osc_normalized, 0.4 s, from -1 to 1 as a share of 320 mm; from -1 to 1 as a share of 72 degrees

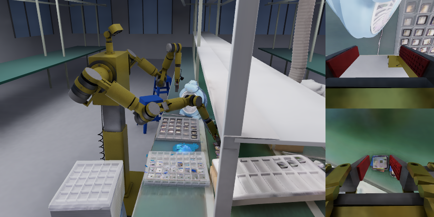R 696 -71 31, 41 31 -86, 37 -92 -15, 46. L 406 426 218, -2 0 -100, -1 -100 0, 83. Camera 492 -1495 761, -10 93 -34, 99 11 0

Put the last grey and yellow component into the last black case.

[-0.025, -0.002, 0.063, -0.003, -0.004, 0.003, -0.33, 0.000, 0.000, 0.000, 0.000, 0.000, 0.000, -1.00]
